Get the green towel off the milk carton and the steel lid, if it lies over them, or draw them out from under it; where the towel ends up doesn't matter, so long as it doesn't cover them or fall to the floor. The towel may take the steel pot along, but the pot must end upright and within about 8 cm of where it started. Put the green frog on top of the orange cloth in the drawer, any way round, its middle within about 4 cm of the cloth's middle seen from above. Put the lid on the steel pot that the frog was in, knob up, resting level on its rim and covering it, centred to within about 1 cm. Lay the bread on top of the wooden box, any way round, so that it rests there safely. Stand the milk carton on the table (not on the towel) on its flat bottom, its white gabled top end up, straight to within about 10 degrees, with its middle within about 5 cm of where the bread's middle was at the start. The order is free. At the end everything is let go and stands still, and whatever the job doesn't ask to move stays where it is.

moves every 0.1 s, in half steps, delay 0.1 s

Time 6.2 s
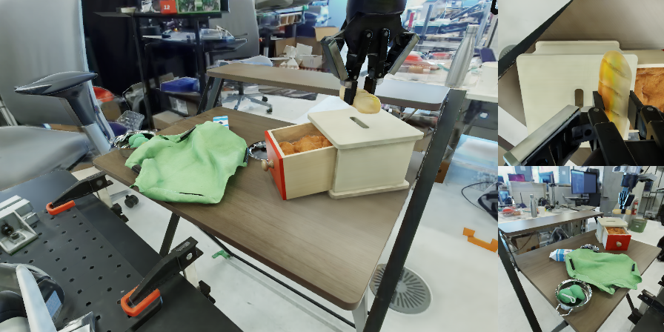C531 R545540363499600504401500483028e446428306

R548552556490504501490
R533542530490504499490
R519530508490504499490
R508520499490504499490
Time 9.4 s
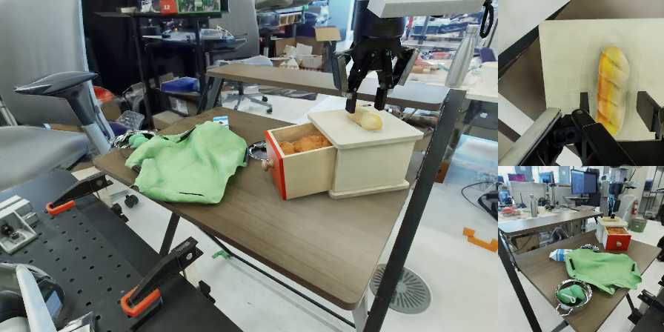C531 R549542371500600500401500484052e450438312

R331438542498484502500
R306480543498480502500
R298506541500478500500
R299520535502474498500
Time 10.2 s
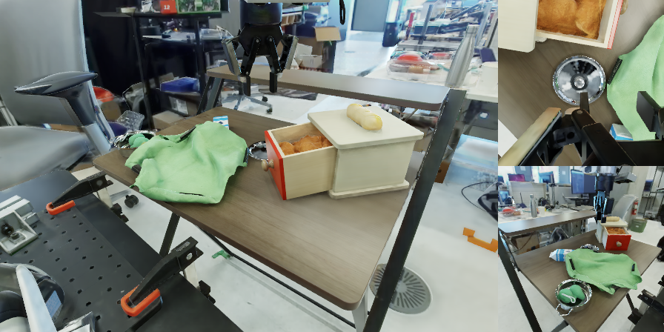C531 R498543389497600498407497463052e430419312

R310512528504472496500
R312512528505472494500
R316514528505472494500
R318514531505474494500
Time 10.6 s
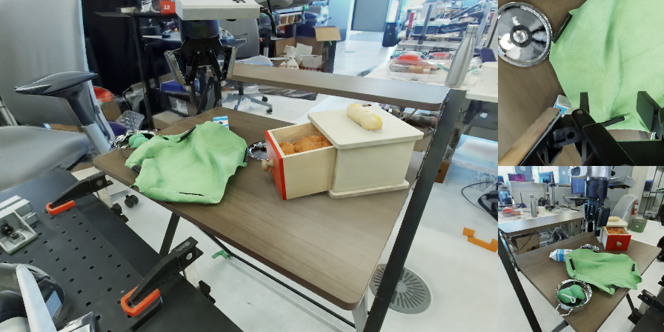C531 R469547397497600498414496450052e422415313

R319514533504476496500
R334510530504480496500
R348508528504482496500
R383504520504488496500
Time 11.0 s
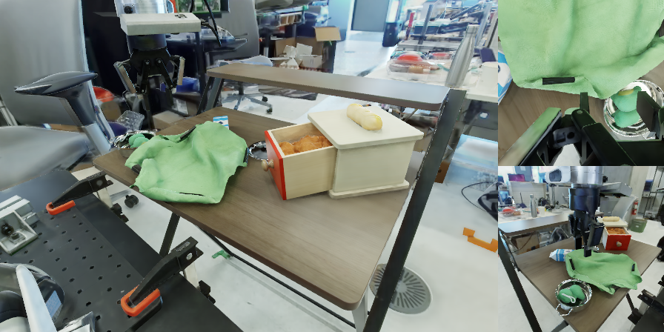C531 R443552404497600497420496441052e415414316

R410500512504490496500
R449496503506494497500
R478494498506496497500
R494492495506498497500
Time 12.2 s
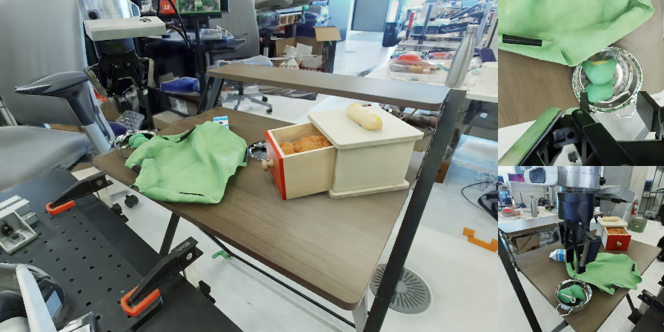C531 R431552405500600499422499437052e411413316

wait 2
R500504502
R500504504
R500504504
R500504504
R502504504
R502504504
R502504504
R502504504
R502504504
R502504504
R502502504
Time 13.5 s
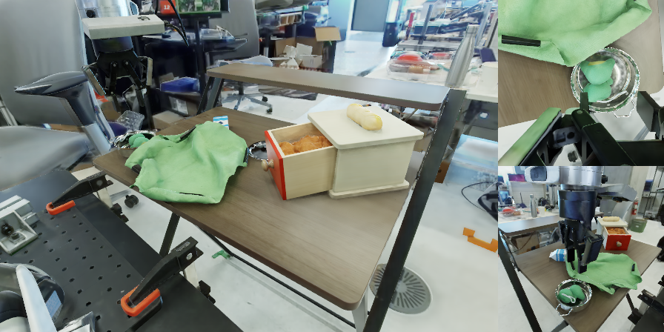C531 R431552405499600499422499437052e411413315

R502502504
R502500504
hold
hold
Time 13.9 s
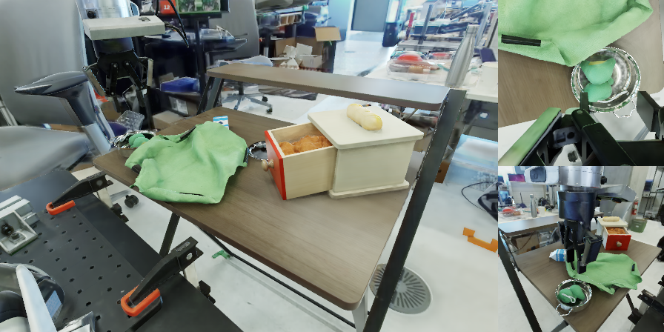C531 R431552405499600499422499437052e411413315

hold
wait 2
R498524502
R498550504
R495584506500498500500
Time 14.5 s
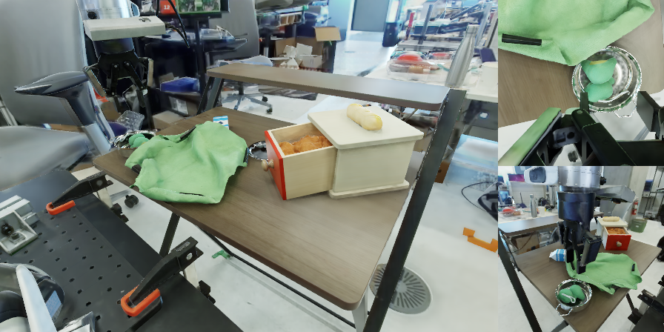C531 R431554405500600499422499437052e412414317

R495608506
R497606506
R499594506
R501570508
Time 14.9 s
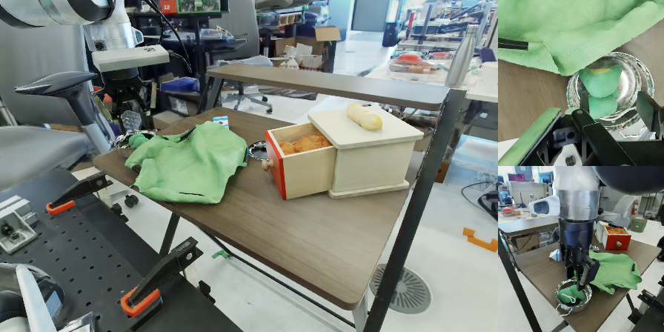C531 R430569405499600499423498436052e415420324

R501550510
R503532510
R503522508
R502512504500500498460
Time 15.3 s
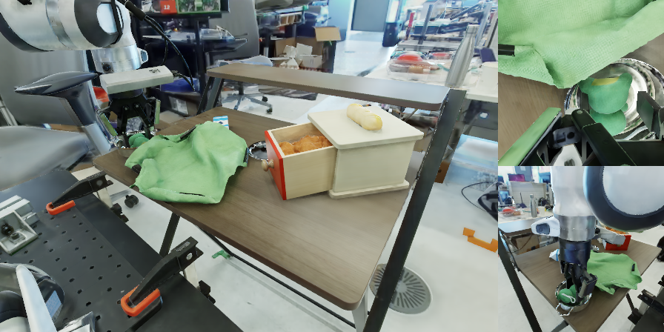C531 R430576406498600499423498436052e417425328

R502508500500500498460
R502504500500500498460
R502500500500500496461
R502500500500500496468
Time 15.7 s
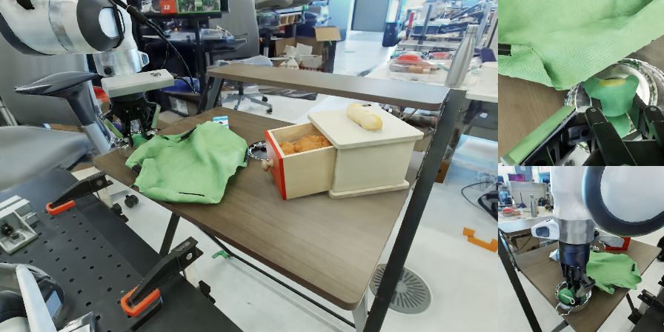C531 R430577406498600499423498436032e417426329

R502500500500500498468
R502500498500500498468
hold
hold
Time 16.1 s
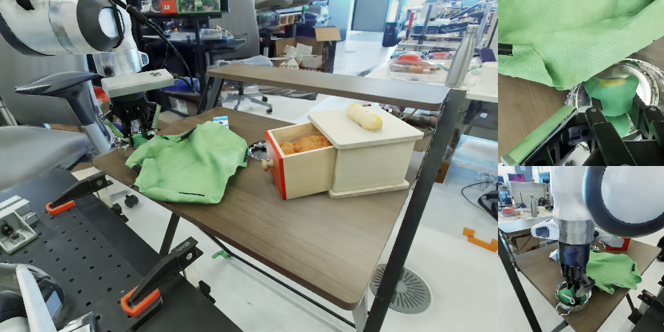C531 R430577406499600499423499436032e417426329

hold
hold
hold
hold
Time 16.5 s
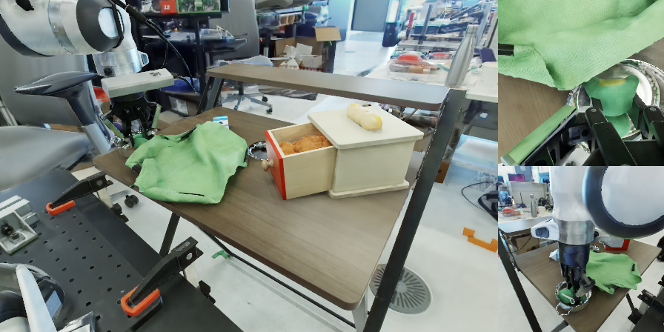C531 R431577406499600499423499436032e416425328

R496468483
R493440471
R508390465
R520346460500504500490
R561338442498510502490
R595346424498514502490
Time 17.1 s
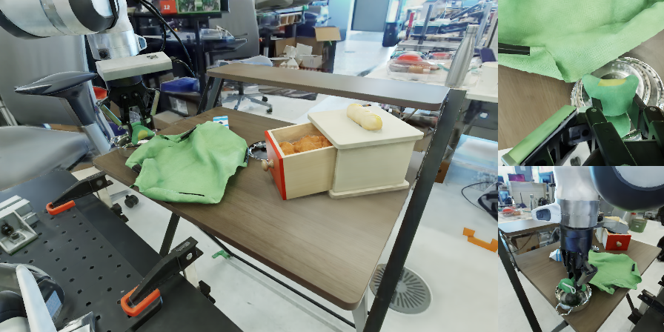C531 R434562405501600501421501439031e415418321

R625378409496518504490
R639408402495520506490
R643432403495524506490
R643444409497526506490
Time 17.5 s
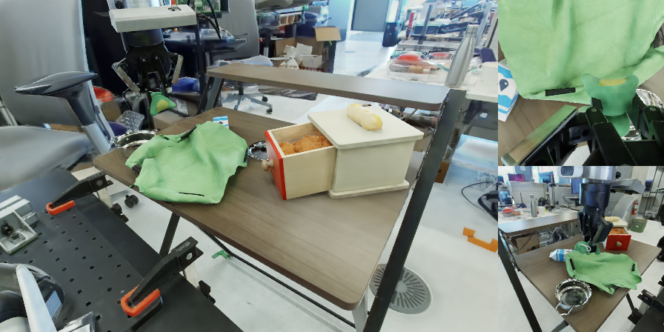C531 R457546394502600501413502450031e416410308

R640450413497526506490
R640448419497526506490
R641446423497526506490
R643444427499526506490
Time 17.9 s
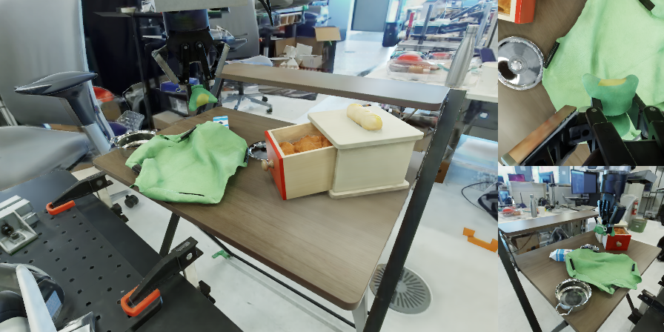C531 R481540381502600500406502466031e420408302

R644450429499524506490
R648456432499522506490
R650484436499520508490
R653514442499518508490
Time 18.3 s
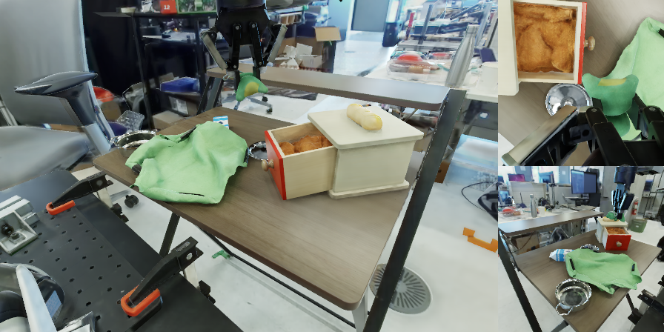C531 R505533368503600500402503481031e425410300

R619572461499510508490
R587618477501504510490
R544630499501498508490
R523622513501496506490
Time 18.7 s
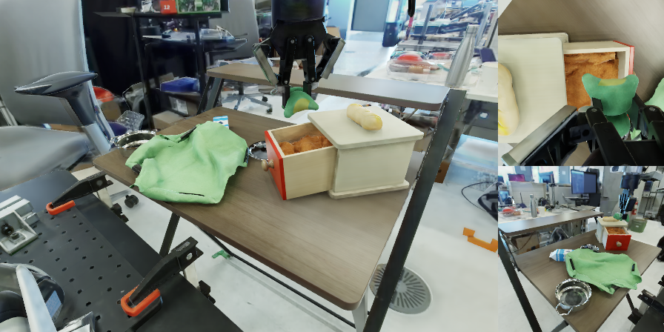C531 R520544360501600499401501488031e434416302

R512592517504494504490
R508562517504494504490
R506538515504494502490
R503524512504494502490
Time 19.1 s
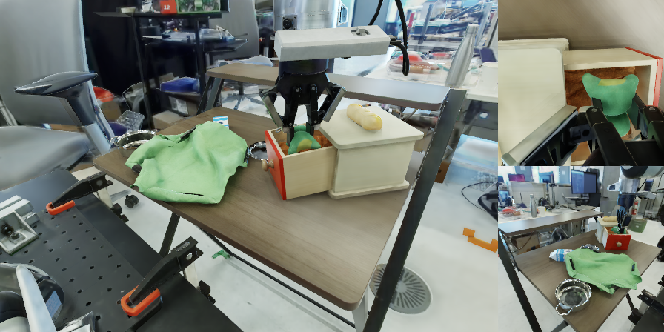C531 R521558361500600498401500487031e441423306

R503512512504494502490
R501506512504496502490
R501504512504496504490
R501504510504496504490
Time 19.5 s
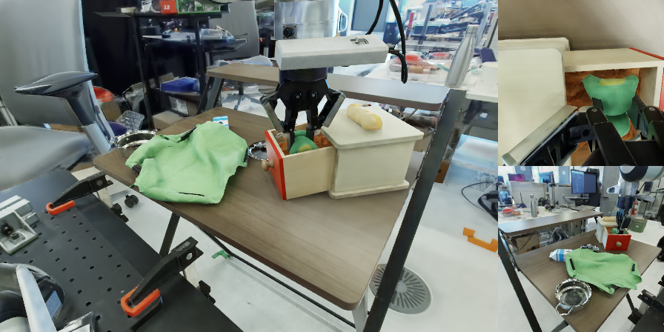C531 R521559361501600498401500487030e441424307

R501504510504496504490
R501504510504496504490
R499504508504496504490
R500502504
hold
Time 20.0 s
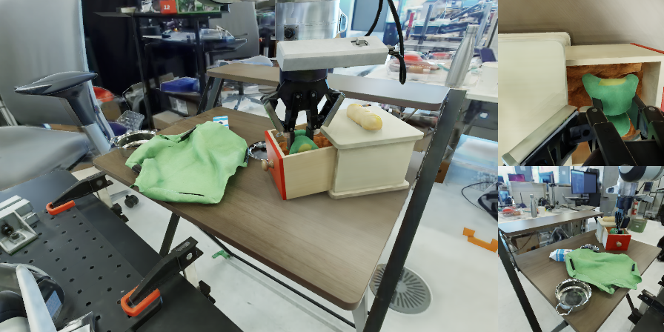C531 R521559363500600500401500486030e442424307

hold
hold
hold
hold
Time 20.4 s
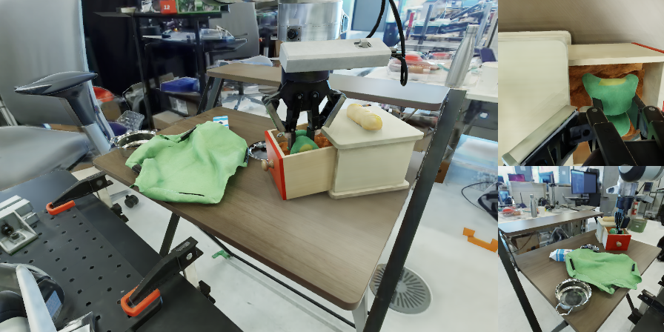C531 R521559362499600500401499485030e442425307

hold
hold
hold
R498500500500500500514
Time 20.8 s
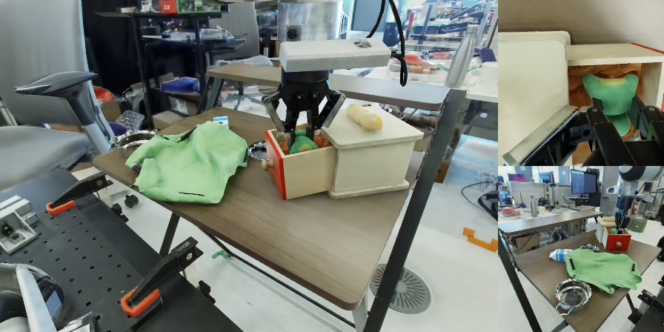C531 R521559362499600500401499485030e442425307

R500502500500500500514
R500500500500500498514
R500498500500500498508
R496472498
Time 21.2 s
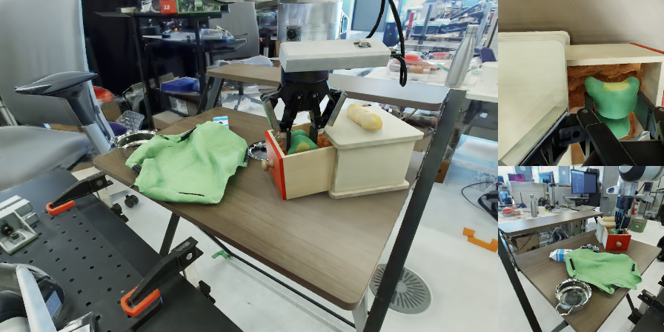C531 R521559362499600500401499485044e442424307

R493446493
R490398503500494498500
R485358510500488500500
R477368548500464498500
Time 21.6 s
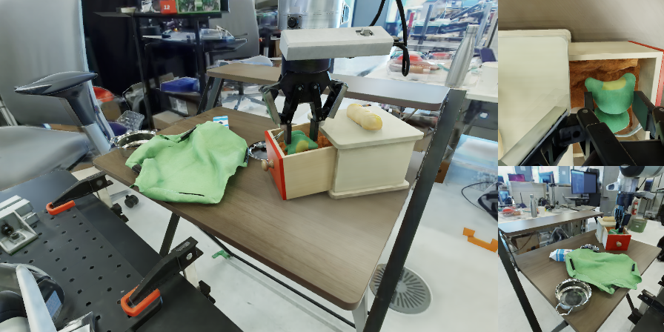C531 R521551364498600500401498483044e440422305

R469398579500444498500
R465452599498428498506
R471498603496422498506
R475528604496420496509
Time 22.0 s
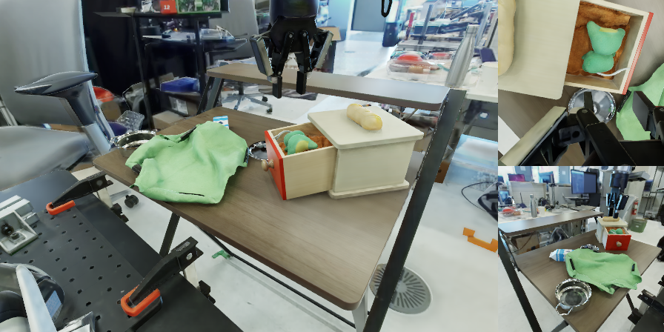C531 R515538378498600501412499453050e437419305

R480546607496418496500
R485558601496428496508
R487564597496438496500
R497566566496460496500
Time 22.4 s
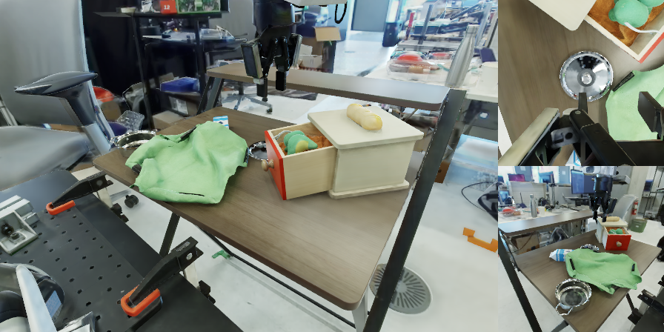C531 R509544393498600501435499424058e439425311

R504566539496478496500
R512546515498490496500
R517524508499494494500
R517508508501496492500
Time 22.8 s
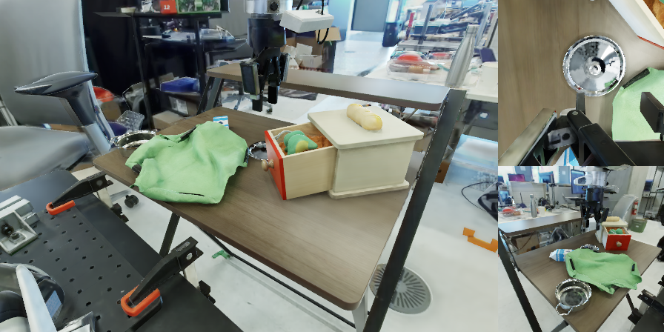C531 R508553397496600499442497419058e442431315

R517498506501498492500
R515498506501498492500
R514500503501498494500
R510502503501498494500
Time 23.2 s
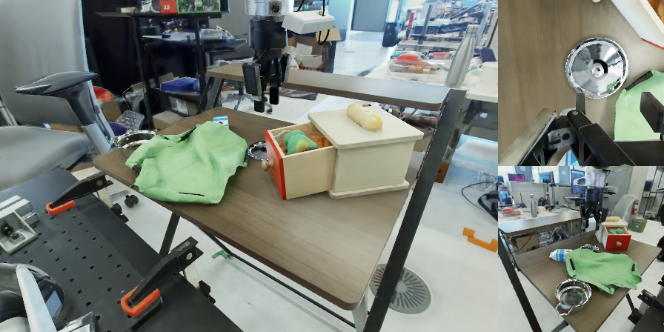C531 R509552397497600499443498418058e442431315

R508502503
R504504500
hold
hold
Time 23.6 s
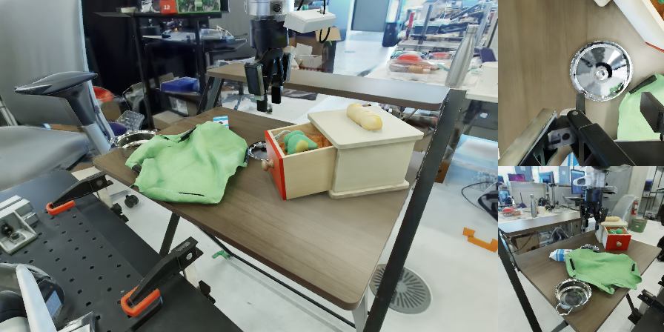C531 R510553398499600499443499418058e443432315

hold
hold
hold
hold
hold
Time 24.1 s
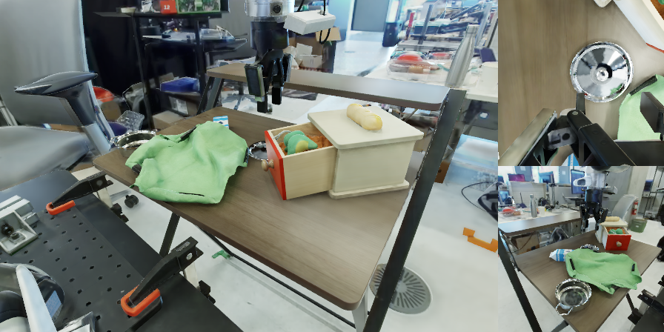C531 R510553398499600499443499418058e443432316

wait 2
R500524500
R500550502
R498586502
R498612502
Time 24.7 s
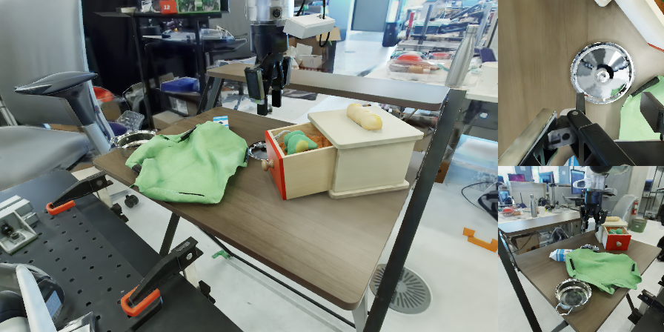C531 R510557398500600499443499418058e444434317

R498610502
R502598504
R505570507
R509548509
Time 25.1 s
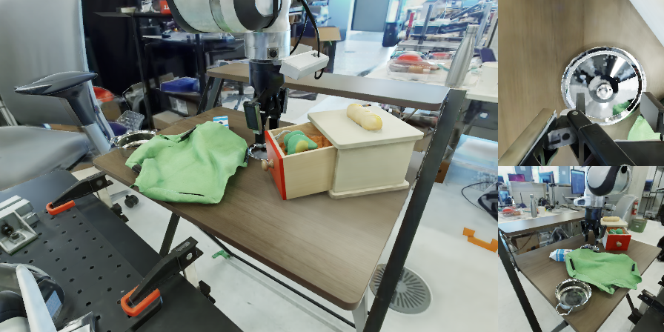C531 R508573397499600499443499418058e446441320

R511530509
R511522509
R509514507500500500460
R506510505500500500460
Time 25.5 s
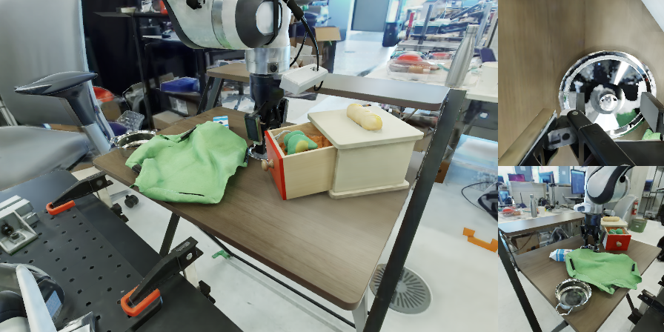C531 R509577397499600499443499418056e448444321

R506506505500500500460
R506504505500500500460
R502508502500500500465
R500508500500500500475
